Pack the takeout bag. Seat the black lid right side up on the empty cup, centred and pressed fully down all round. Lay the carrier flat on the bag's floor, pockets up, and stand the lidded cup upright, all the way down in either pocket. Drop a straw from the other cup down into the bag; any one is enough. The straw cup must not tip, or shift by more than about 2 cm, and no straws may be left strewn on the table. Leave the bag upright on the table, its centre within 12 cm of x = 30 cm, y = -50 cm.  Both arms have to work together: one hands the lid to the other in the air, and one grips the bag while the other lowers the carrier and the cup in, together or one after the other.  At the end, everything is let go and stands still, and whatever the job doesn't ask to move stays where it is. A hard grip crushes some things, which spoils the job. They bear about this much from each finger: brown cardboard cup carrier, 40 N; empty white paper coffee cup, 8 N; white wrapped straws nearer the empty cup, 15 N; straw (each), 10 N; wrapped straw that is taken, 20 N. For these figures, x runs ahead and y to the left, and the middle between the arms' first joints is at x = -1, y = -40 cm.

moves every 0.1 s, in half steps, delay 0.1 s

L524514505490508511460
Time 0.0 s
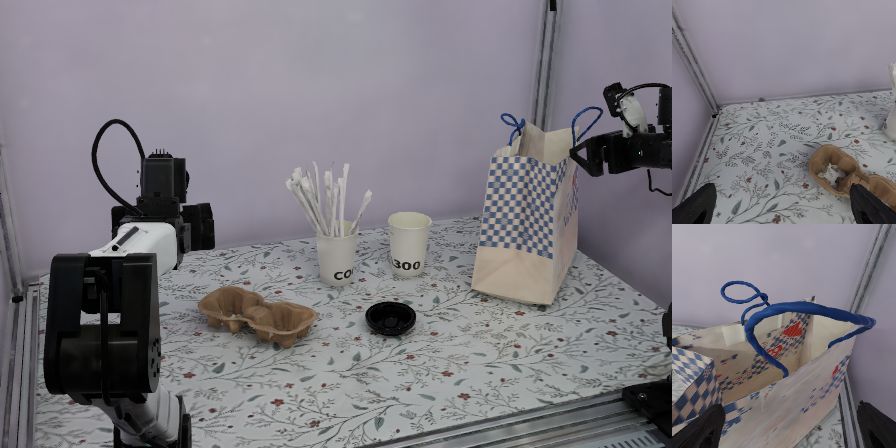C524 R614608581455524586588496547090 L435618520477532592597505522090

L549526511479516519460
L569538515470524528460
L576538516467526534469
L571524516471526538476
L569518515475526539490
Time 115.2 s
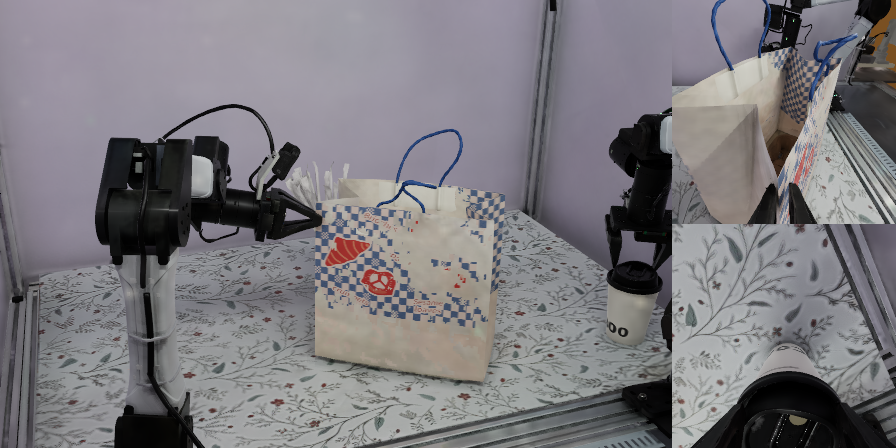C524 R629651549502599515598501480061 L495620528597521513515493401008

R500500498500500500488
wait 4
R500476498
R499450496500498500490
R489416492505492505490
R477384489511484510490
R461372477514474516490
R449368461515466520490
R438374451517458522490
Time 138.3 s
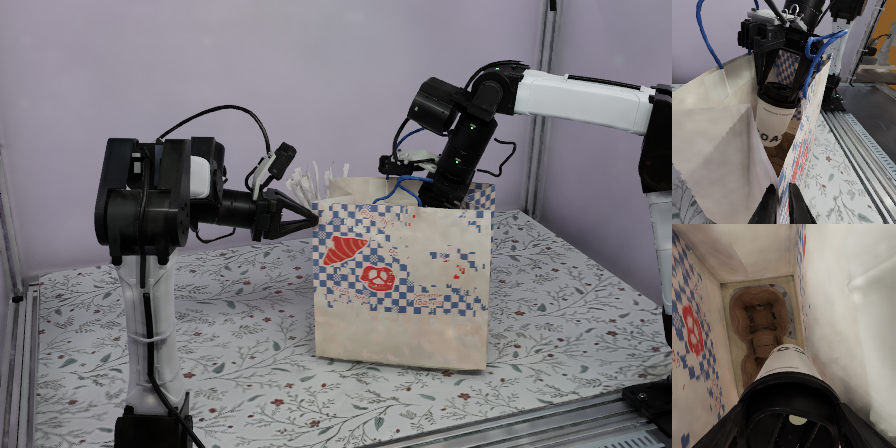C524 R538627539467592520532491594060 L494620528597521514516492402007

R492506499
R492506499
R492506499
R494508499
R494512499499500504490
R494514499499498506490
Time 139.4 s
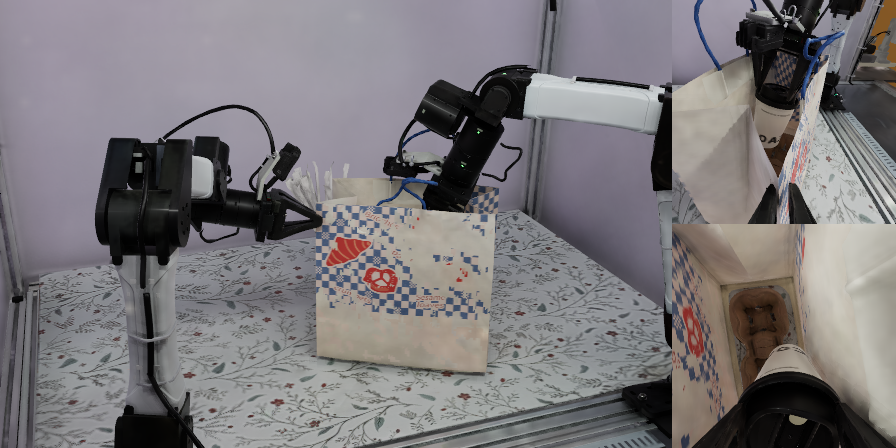C524 R539627539464591521532491594060 L495620528597521513515493401007

R478524501500492502490 L494498503
R478528501500496498490 L494498503
R478534499497496492490 L494498501
R480540497496498485490 L496498501
R481546493490496483490 L496498501
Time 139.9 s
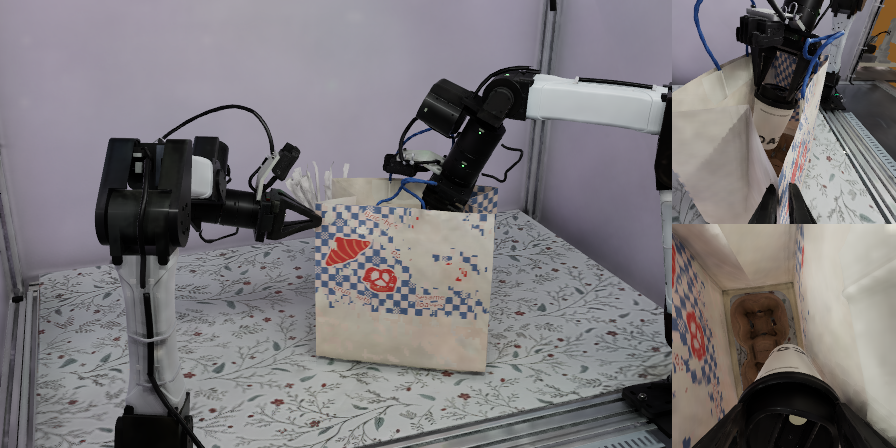C524 R538627540462590522532491594060 L495620528597521514516493401007

R485550490487496478490
R492554487485496478490 L504498499
R492558483481496477490 L508498497
R492560481479496477492 L508496497
R493564479477496477493 L510496497
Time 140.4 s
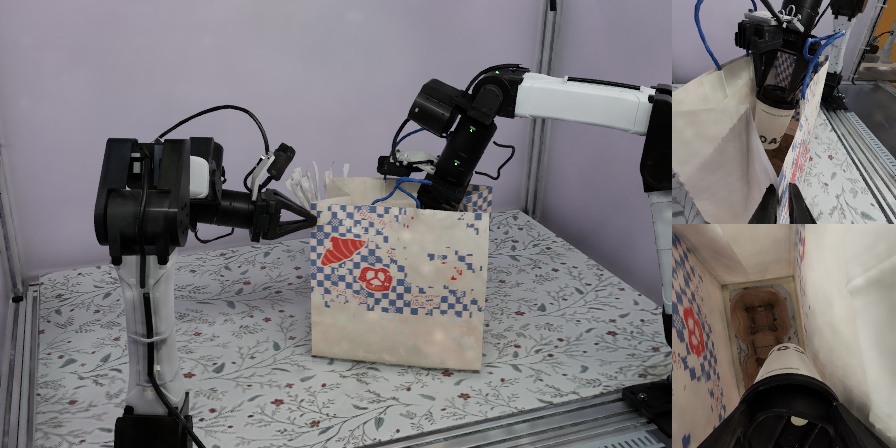C524 R537628540465592519531492595055 L493620528597521515517493402007

R495562479481498479493 L510498497
R495560479482498481504 L513498496
R495560479484498484500 L513498496
R500500500500500500500 L513496496
L512496498
L512498498
R497502494 L512496498
R497500494 L512498498
R495496491 L512498498
R493494491499496504500 L512498498
R491490491499494508500 L512498498
R487490490498492512500 L512498498
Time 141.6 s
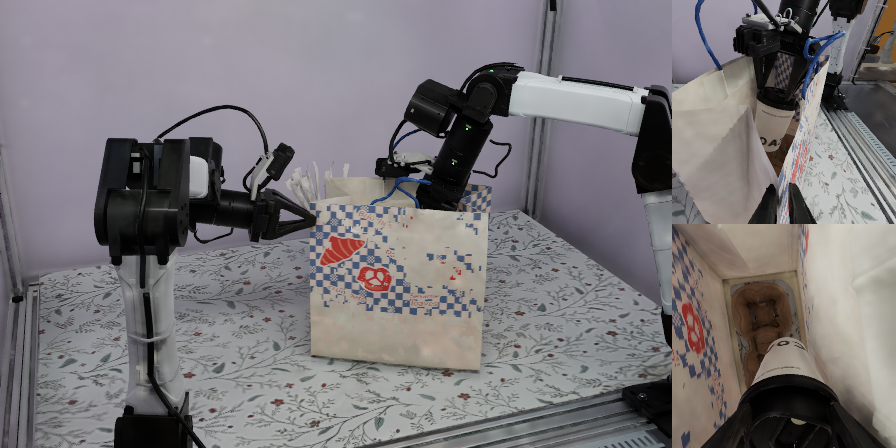C524 R537628540467593517530493595052 L493620528597521515517493402007

R481488489500488516500 L510498497
R479488493500490516500 L506498499
R479488493500490514500
R481488493501490510500
R483488492501492508500
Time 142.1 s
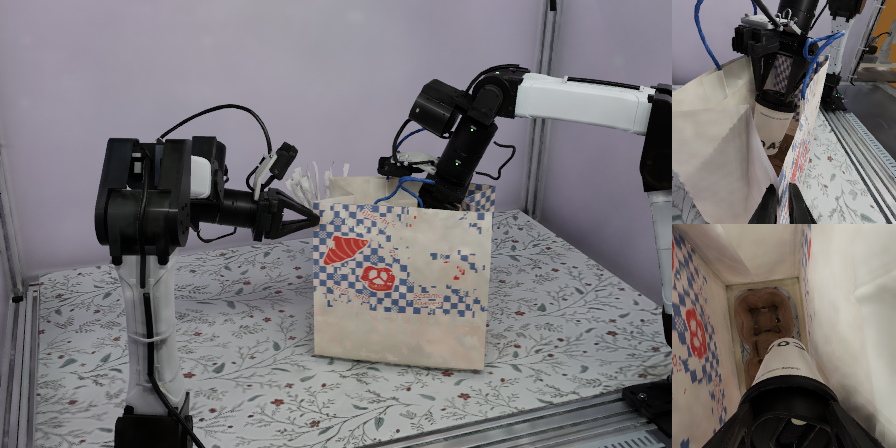C524 R537628540464592517529494595051 L494620528597521514516493402007

R483488492501492508500
R485488492501492508500
R485488492501492508500
R487490494499494506500
R489492492499494506500
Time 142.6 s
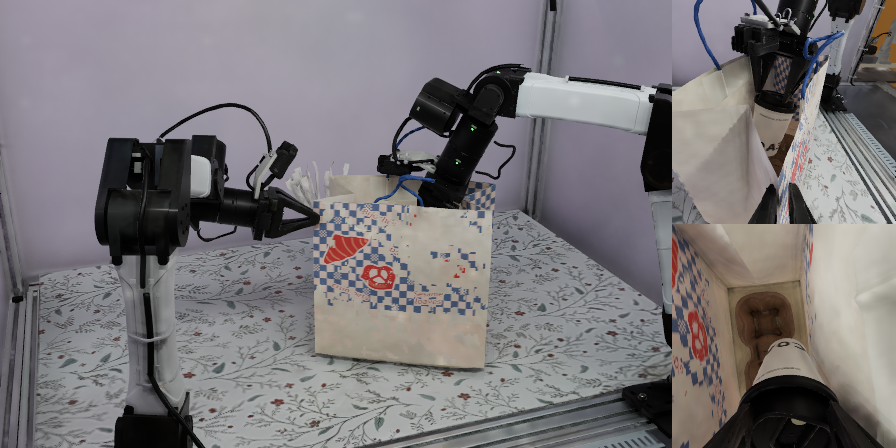C524 R537627540462591517528494596050 L494619528597520514516493401007

R491494495499496504500 L500504498
R491494495 L500504498
R492494497 L500504498
R494494497 L500504498
R494494497 L500506500
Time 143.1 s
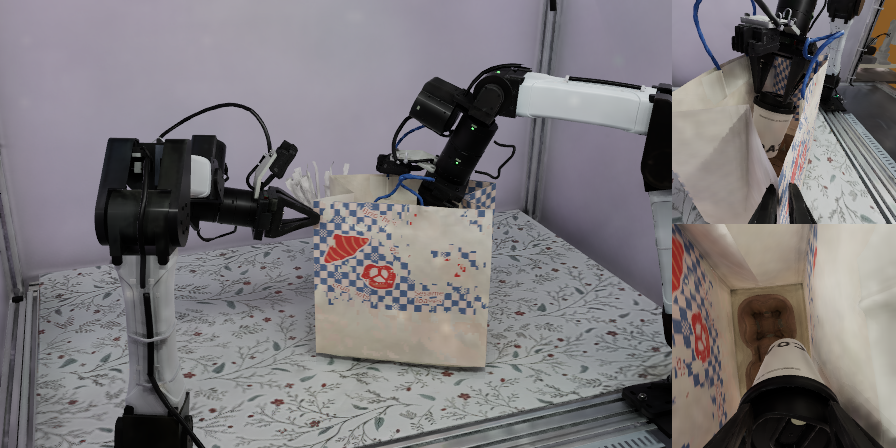C524 R536627540461591516527494596050 L494619528597520514516493401007

R494496499 L500506500
R494496499 L500506500
R496500497 L500506500
R499506496 L500506500
R501508496 L500506500
R501512496498502500500 L500506500
R503516496 L498506500
R500518498497500496500 L498506502
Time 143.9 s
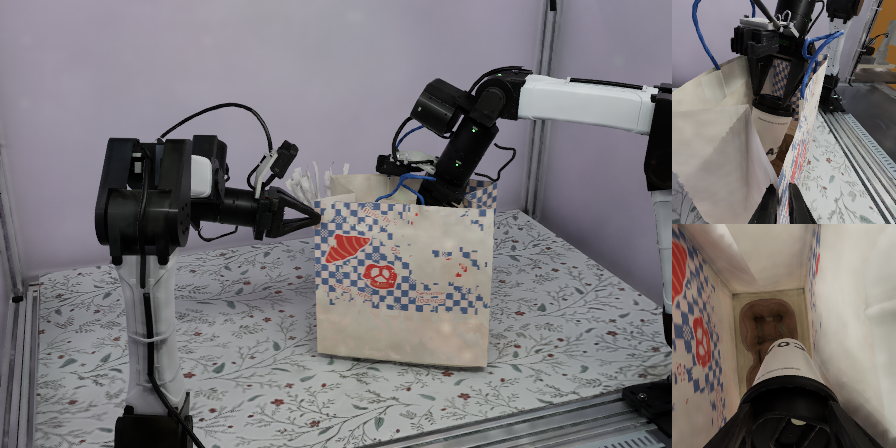C524 R535628540459590516526495596050 L495619528597520513515493401007

R498522500499498496500 L498506502
R500520498499498494500 L496504503
R502526498497496490500 L493504505
R507532495496492481500 L493504505
R509534495496492481500 L491504505
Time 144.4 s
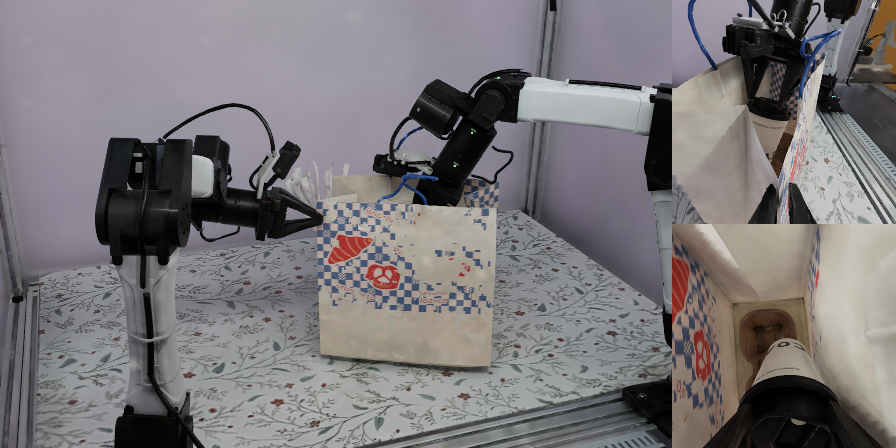C524 R533628540456588516525495597050 L496619527597520512514493401007

R513538492493490475500 L491504505
R520538487490490470500 L493504505
R522532487490492470500 L493504505
R533538482487490464500 L494502503
R541542477485490460500 L496502503
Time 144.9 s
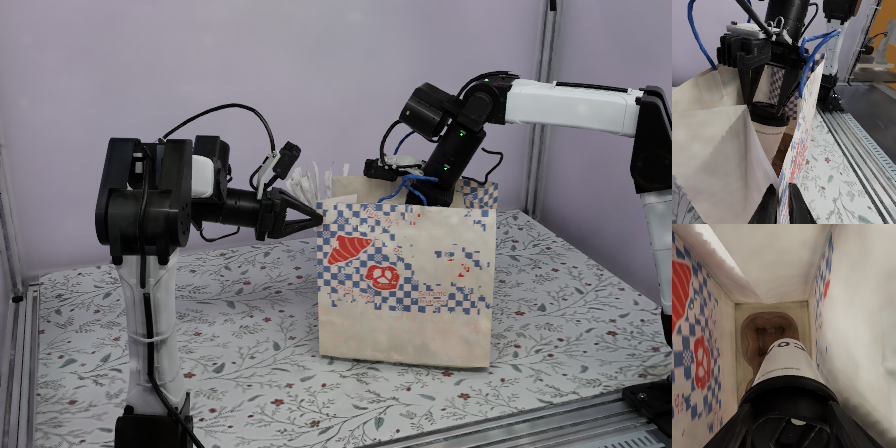C524 R530630541458590513520495598050 L496619528597521513515493401007

R541540477485492462500
R546542476484492457500
R548542474482490455500
R548538474483492459500
R548542474481490459500
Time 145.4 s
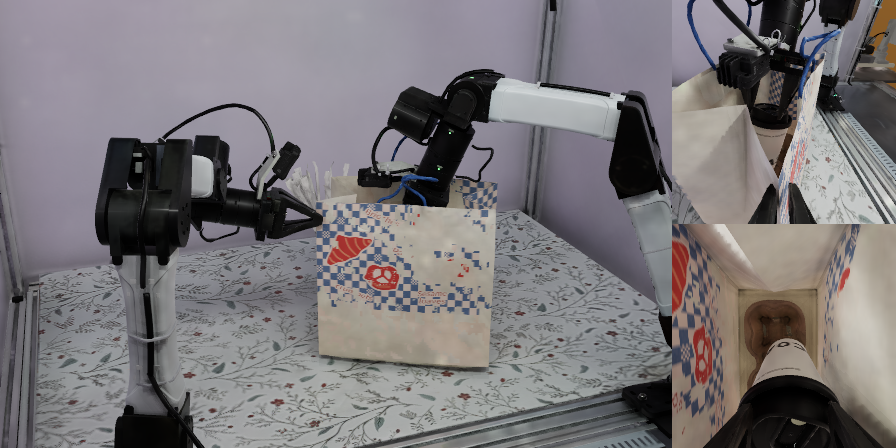C524 R530632540466594508515497599050 L495619528597521513515493401007

R546546470480490457500
R544542472481490461500
R540546473483490463500
R540548469483490463500
R538544471482492465500
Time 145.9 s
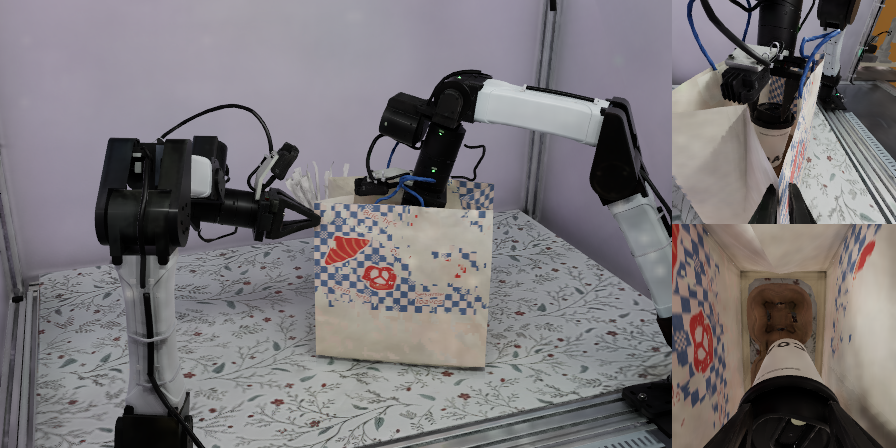C524 R531635540474596503512500599050 L495620528597521514516493402007

R540540475486494468500
R544538474486496470500
R546540474486496470500 L500496498
R546546474486498468500 L500496498
R546552474486500468500 L500496498
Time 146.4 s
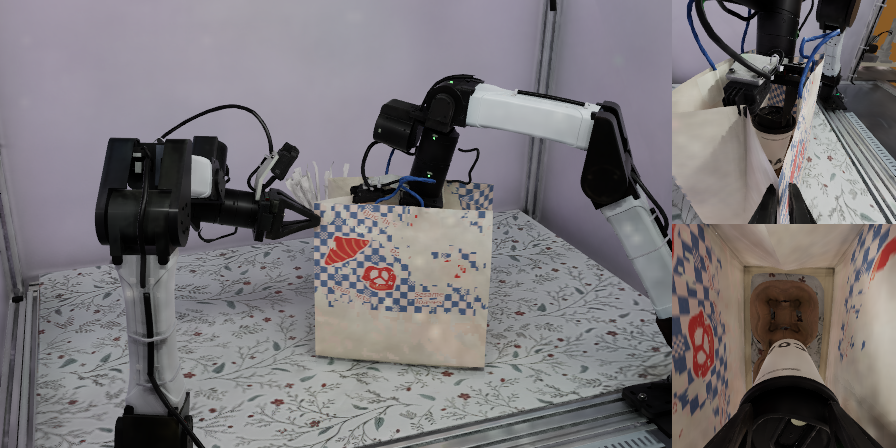C524 R530637539476597501510502599050 L495620528597521514516493402007

R546556476486500468500 L500496498
R546562476486502466500 L500496498
R548566474485504464500 L500496498
R550570474485504464500 L500496498
R550576476485506464500 L503498496
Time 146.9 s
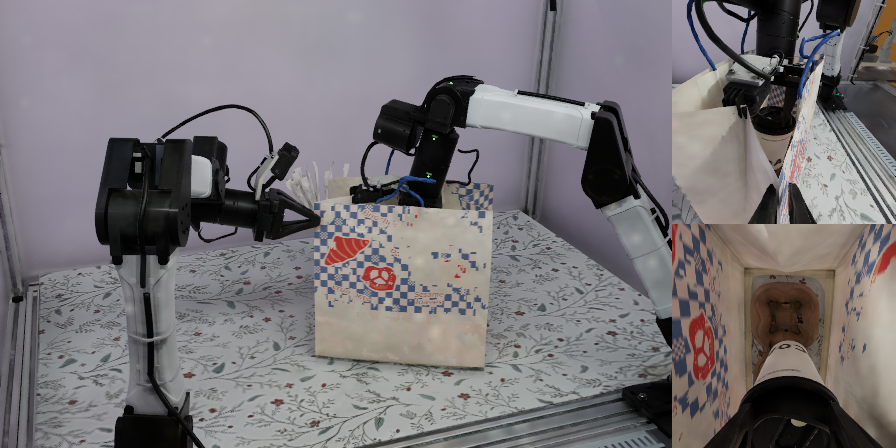C524 R530637539475597500510502599050 L495620528597521514516493402007

R500500500500500500500 L503498496
R500500500 L500498498
hold
R504504499 L503498496
R508504497 L503498496
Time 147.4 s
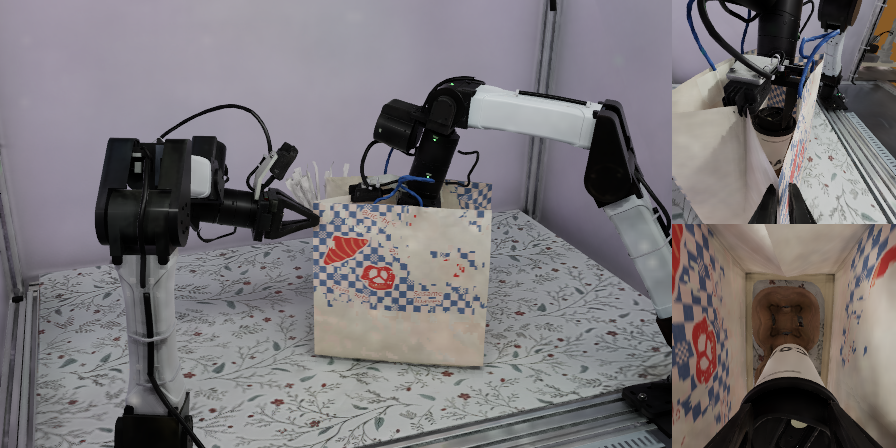C524 R529637539472596501510502599049 L494620529597521515517493402007

R508504497499500494500 L505498495
R509506495499500494500 L505498495
R510508497497500494500 L503500494
R510510497497500494500 L503500494
R510510497497500494500 L503500494
